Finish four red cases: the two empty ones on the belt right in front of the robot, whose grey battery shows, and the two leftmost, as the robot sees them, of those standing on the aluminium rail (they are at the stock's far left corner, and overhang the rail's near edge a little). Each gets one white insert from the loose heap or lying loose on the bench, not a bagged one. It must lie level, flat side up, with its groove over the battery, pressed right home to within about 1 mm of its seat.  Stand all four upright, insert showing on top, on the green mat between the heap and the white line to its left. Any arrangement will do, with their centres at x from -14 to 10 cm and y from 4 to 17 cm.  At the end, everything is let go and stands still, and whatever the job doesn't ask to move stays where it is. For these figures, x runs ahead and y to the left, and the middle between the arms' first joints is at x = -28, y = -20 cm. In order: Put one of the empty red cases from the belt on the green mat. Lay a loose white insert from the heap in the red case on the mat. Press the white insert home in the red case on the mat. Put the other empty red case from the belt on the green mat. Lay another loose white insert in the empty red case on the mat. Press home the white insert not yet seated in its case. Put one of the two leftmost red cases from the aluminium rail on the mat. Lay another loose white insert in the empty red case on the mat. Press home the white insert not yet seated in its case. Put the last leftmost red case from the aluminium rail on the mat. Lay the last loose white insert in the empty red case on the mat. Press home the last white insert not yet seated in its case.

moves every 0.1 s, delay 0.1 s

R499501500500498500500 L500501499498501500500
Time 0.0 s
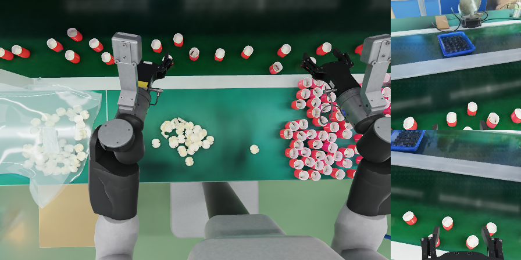C591 R586647296487559580599500516070e604640170 L479645296510557582599502486071e457638170

R499503499500496500500 L500502497497502500500
R498511497498488499500 L500507491490506502500
R496518495497481499500 L501513484482510504500
R498524493496473497500 L499514481476514507500
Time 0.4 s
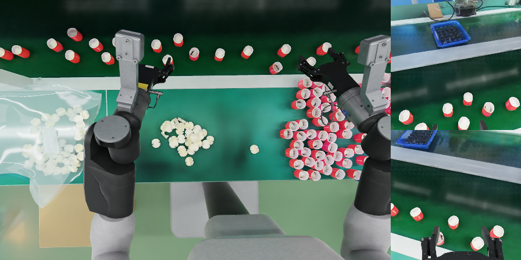C591 R583648295476559577596501529070e612637171 L480648293515565574598500480071e452635173

R497529491496468496500 L496523472468519512500e390411560
R500531492496467494500 L491531460461524518500e397384573
R498531492496466494500 L481537451455527523500e414360585
R499525495498472495500 L463540438457534531500e437342581
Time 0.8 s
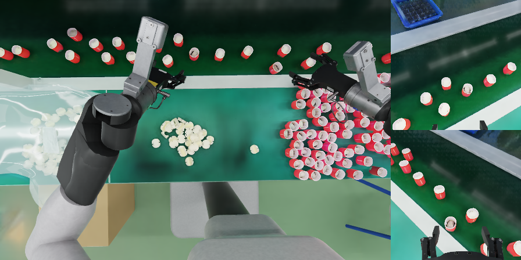C591 R579659291446563555572501570070e634626176 L490653287527582551590497457071e429618189

R501520498499477496500 L447542428459539535500e465340575
R500512499499486498500 L434541417466545536500e478359550
R502505502499495498500 L420540409471551537500e485374531
L412535406479554533500e485389507
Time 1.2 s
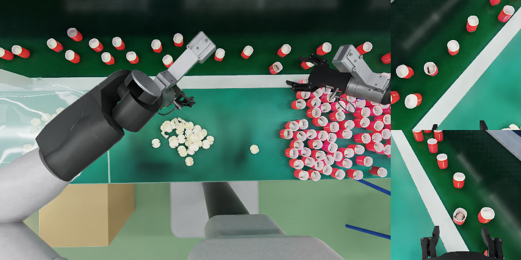C591 R578666289435567537550500587070e640620186 L496662273521595521566502425071e419591209

L414530404484556527500e483408486
L422524406488556521500e482432470
L436519411490553516500e481457459
L456513428492542510500e484479461
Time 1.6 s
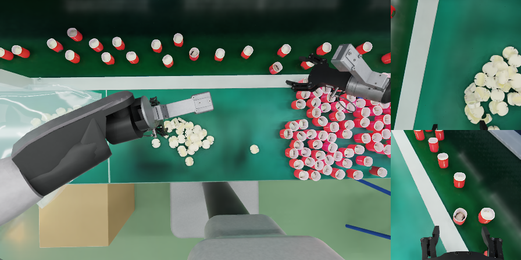C591 R578666289435567537549500587070e641619187 L479670253505600507518506402071e415569209

L475509448494530505500e488494467
L491503475497512501500
L499500494
hold
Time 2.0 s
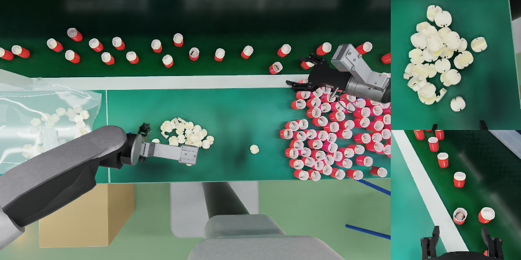C591 R578666289436567536549500587070e641619187 L470673237500600500484500401071e411565199

Le499504497
Le499504497
hold
hold
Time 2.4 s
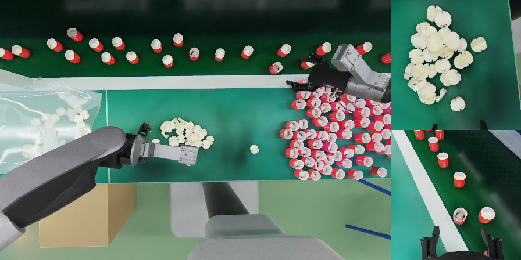C591 R578666289436567536549500587070e641619187 L470673237500600500484500401071e411566198

hold
hold
hold
hold
hold
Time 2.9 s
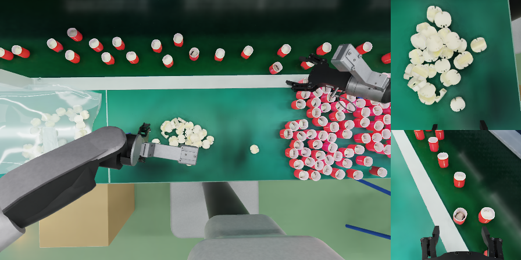C591 R578666289436567536549500587070e641619187 L470673237500600500484500401071e411566198

R497500502500500500469 L501500500500500500465
R495500503500500500469 L503500500500500500465
R485500508500500501479 L508501499500500500477
R478500513501500501495 L513501498500501500494e502509506
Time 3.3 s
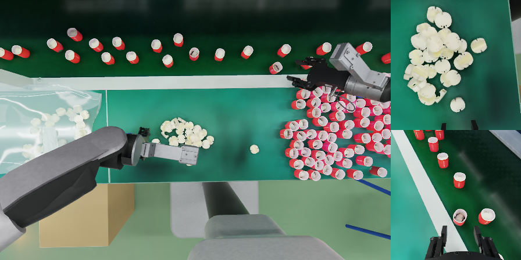C591 R577667290436568536549500587042e640620188 L471673237500600500484500401039e411567199

R476502513 L513504497e502511507
R479506511 L512507496
R487512506 L507510498
R494515503 L502511500
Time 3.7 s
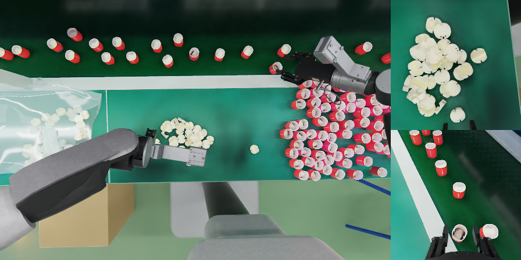C591 R569669295435567537549499587040e635623193 L475675236500600500484500401036e412570202

R499517501 L500512500
R499518500 L500512499
R498515500 L500511499
R498513499 L500509499
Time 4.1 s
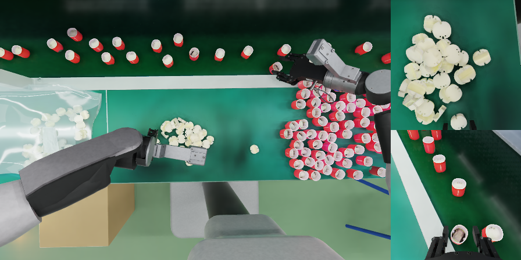C591 R569675295435567537549499587040e633625193 L475679236500600500484500401036e413571204

R499507499 L501506500
R499503499 L501504500
Le499504498
Le499504497
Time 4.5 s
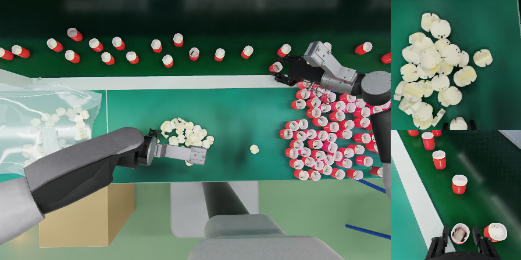C591 R569677295435567537549500587040e632625193 L475681236500600500483500401036e413572205

hold
hold
hold
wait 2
R500500500500500500478 L499499500501500500482
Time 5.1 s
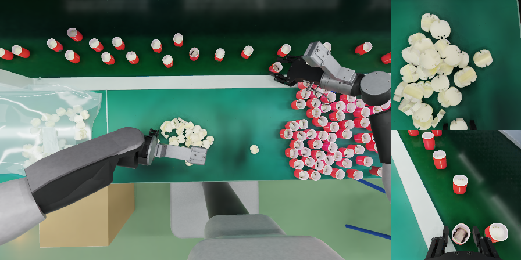C591 R568678295435567537549500587040e632625193 L475681236500600500483500401036e413573205

R500500500500500500478 L500499500501500500482
R500500500500500500486 L501500499500500500488
R500500500500500500491 L501500500500500500493
R500498500500500500491 L500498500500500500493
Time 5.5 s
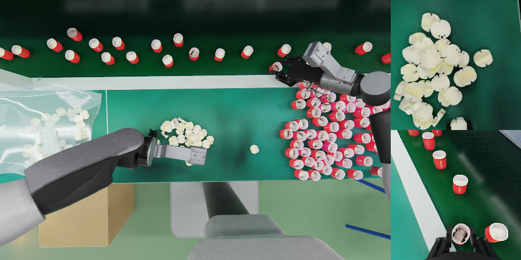C591 R568678295435567537549500587028e632625193 L475681236500600500484500401025e413573204

R500496500500500500491 L500496500500500500493
R500488500 L500487500
R501481500 L500479501500500500504
R500475501 L499473503501499500490
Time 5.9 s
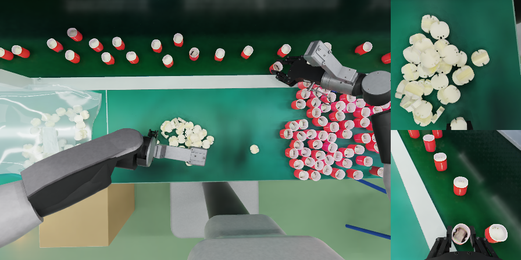C591 R568675295435567537549500587028e633625193 L475678235500600499483499401025e412572203

R498473501 L498470505
R484476498501498500490 L487476512501493500504
R471482494501497500490 L476482521501487500500
R451490488500496500490 L459491532501480500490
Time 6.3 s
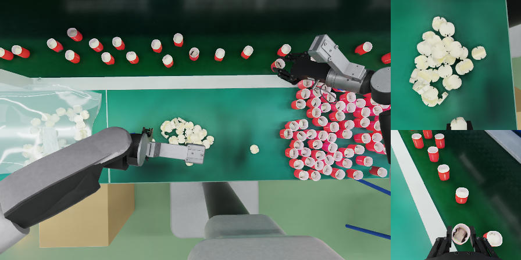C591 R565667294435567536549500587028e633624194 L472668238500600499490499401025e410569198

R438495484500495500490 L448496539502475500490
R429496482501493501490 L441499542501471500504
R427496482501493501490 L440499543501471500500
R427496481500494501490 L441499542501472501490
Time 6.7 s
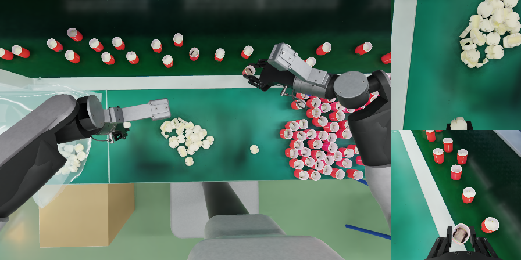C591 R541666288434568532543500590028e625629198 L452667253501600499525499403025e409568193

R427495481500494501490 L445500539500474501490
R427495481500493501490 L459500529500481501504
R428496482500493501490 L470500520501487501500e502506507
R428497482501494501490 L486500510500493501490e501506503
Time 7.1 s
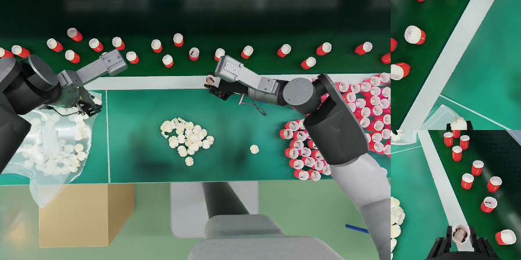C591 R512666281431568526535500594028e610633204 L434666267500600500555500416025e410569196

R428497482501494501490 L495501503500497500490
R428498480500494500490 L501501500500500500504
R429497481500494500490
R428497481500494500490 L499500500500500500490
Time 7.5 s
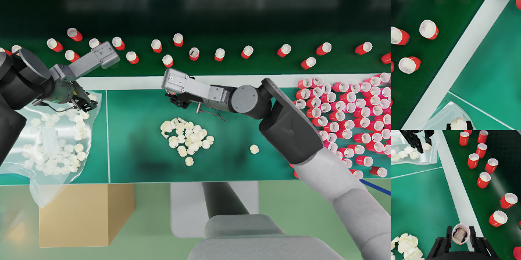C591 R484666275429567521528500596028e592634209 L431667269500600500558500419025e410570196

R430497482500494500490
R440499484500495501490e460485515 L500500500500500500504
R451501488500496500490e474480522
R473509495501497499490 L500500500500500500490
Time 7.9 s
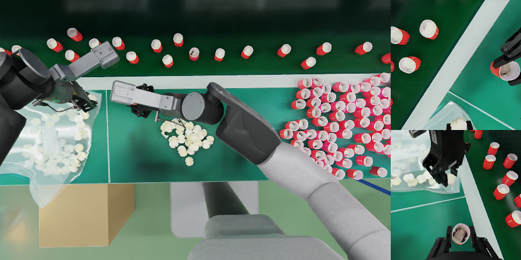C591 R458666268427566515522501598028e574631214 L431667269500600500558500419025e410570196

R488512500
R498519501 L500500500500500500504
R500521501
R501518501 L500500500500500500490
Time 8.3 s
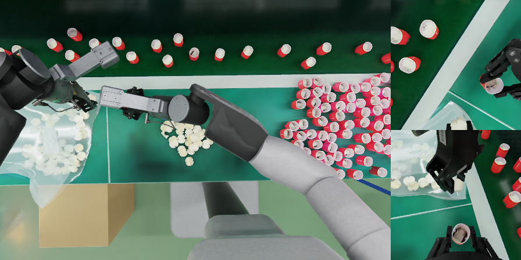C591 R452671267427566515520500598028e571627218 L431667269500600500558500419025e410570196

R501515500
R501508500e503496507 L500500500500500500504
R501504501e503495509
R502501504 L500500500500500500490
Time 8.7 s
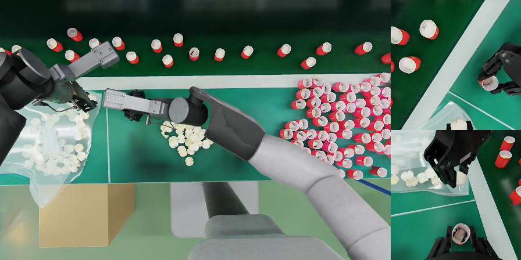C591 R452676266427566514520501598028e572627219 L431667269500600500558500419025e410570196

R502500503
R502500502 L500500500500500500504
R502501501
R500500501 L500500500500500500490
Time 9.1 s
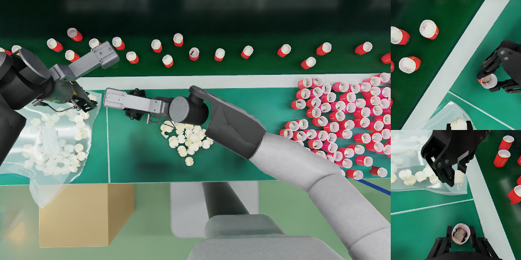C591 R453676267427567515520500598028e572626220 L431667269500600500558500419025e410570196

hold
L500500500500500500504
hold
R500500499500500500514 L500500500500500500490
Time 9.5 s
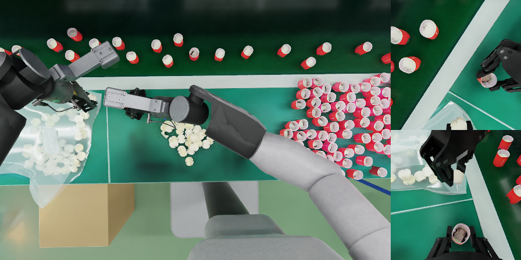C591 R453676267427567515520500598028e572626220 L431667269500600500558500419025e410570196

R500500499500500500510
R501498499500500500507 L500500500500500500504
R502496499
R506488500e510496509 L500500500500500500490
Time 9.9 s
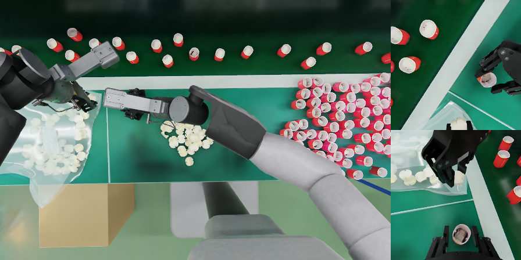C591 R453675267427567515519500598037e573626220 L431667269500600500558500419025e410570196

R510481500e515496511
R522478508501501499500 L500500500500500500504
R529478512501502500500
R543485526501505500513 L504500499502501498490
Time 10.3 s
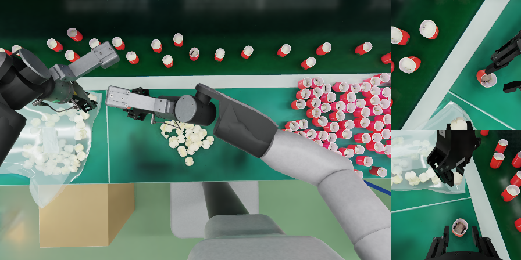C591 R458668267427567515520500598037e580625223 L431667269500600500558500419025e410570196

R553492534500506500513 L508499498503502495490
R562499541500507500509 L522498494508507486504
R564501543501508500500 L534496492514510479500
R566502544501508499500 L534496488513509478490
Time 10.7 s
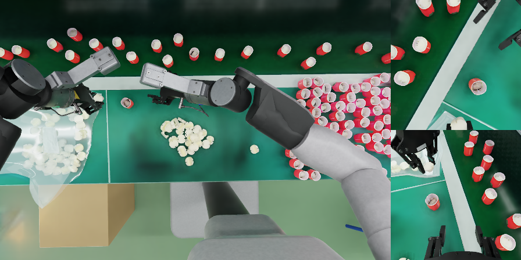C591 R479665280428567521528500596049e595625224 L438666268515598509552500414025e408570190

R565502543500508499500 L532496488511509479490
R562501542500507500500 L519499492507506488504
R558500539501507500500 L506502494502502495500
R544502530501506499500 L503500498500500498490
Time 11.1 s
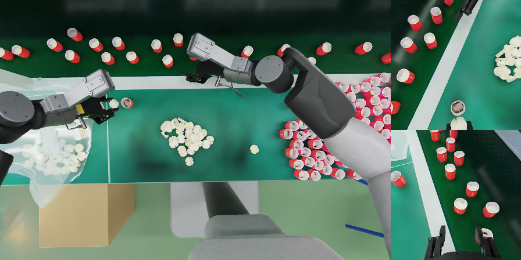C591 R504666295431567527537500593050e609622223 L449664265539590519542501409025e407570180

R530501520500504499500
R514500509 L500500500500500500504
R507500505
R502500502 L501500500500500500490
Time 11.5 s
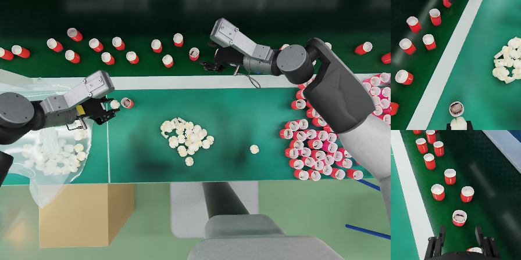C591 R514666302433567531541500591050e614620223 L449664264539590519542500409025e407570179

R502500502
R502499501 L500500500500500500504
hold
L500500500500500500490
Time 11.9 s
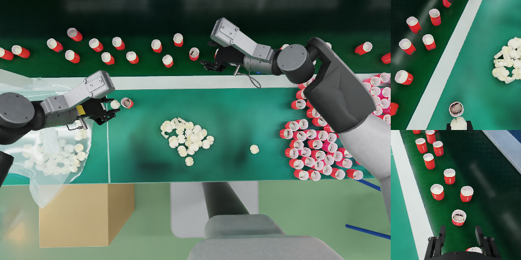C591 R514666302433567531541500591050e614620223 L449664264539590519542500409025e407570179

hold
L500500500500500500504
L502500501
L504500503500501500490
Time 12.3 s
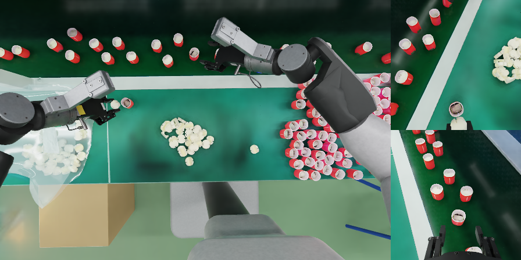C591 R514666302433567531541500591050e614620223 L449664264539590519543500409025e407570180

L509504506500502500490
L513508508500503500504
L511512505
L507513503500502500490
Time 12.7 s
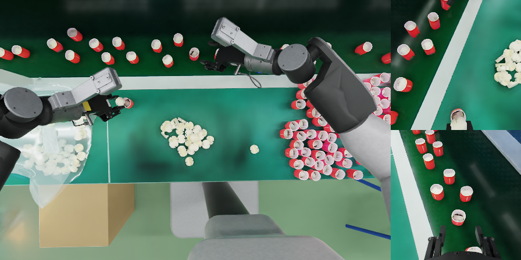C591 R514666302433567531541500591050e614620223 L453666267540590518540500408025e407571183

L503511500
L501507499499500500504
L500506499
L500507500500500500490
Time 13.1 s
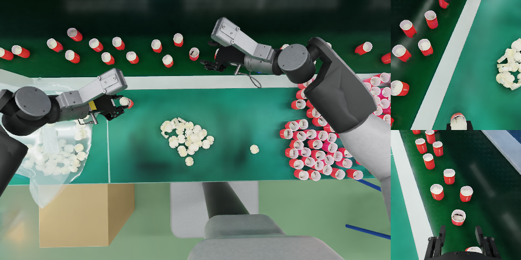C591 R514666302433567531541500591050e614620223 L454670267540590517539500408025e408571186

L500507499
L500506498499500500504
L499504498499500502500
L499502499498500504490
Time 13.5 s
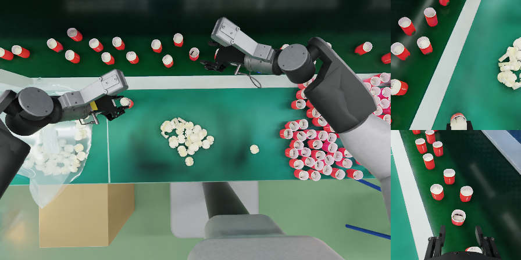C591 R514666302433567531541500591050e614620223 L453672267540590517539500408025e408572187

L500502499496500509490
L502501500494501513504
L504500501494501514500
L503501501493501515490
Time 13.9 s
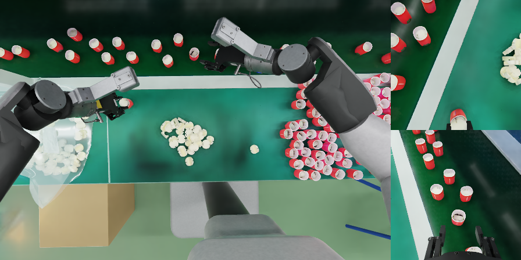C591 R514666302433567531541500591050e614620223 L453673267526596511540500408025e409572192

L503502501493501515490
L503502501494501514504
L502502500495501511500
L501502499496501509490
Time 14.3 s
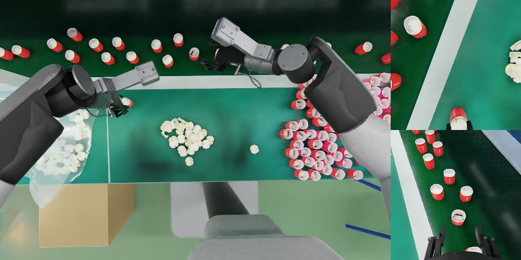C591 R514666302433567531541500591050e614620223 L453673267506600503540500408025e412572202

L501502499498500505490
L501502499499500501504
L500502499
L500502499500501500490
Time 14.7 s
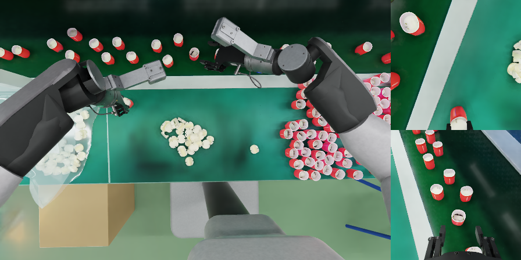C591 R514666302433567531541500591050e614620223 L453673267500600500540500408025e413571205

L500502499
L500502499500501500504
L500502499
L500502499500500500490
